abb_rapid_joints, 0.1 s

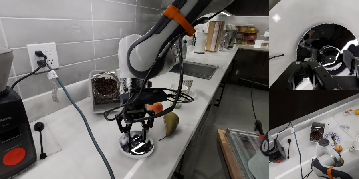R joints -3 10 5 -136 17 136 47, 463 59 32, -15 22 -96, 85 53 -1, 51. Camera 363 493 413, 23 -89 -40, -96 -27 3
MoveAbsJ [-3.1,10.4,5.2,-135.9,17.5,136.1,47.5], vmax, fine, tool0;
g_MoveTo 51.4;

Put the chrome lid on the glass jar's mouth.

MoveAbsJ [-2.9,9.7,5.4,-137.1,17.7,137.6,47.3], vmax, fine, tool0;
g_MoveTo 50.8;
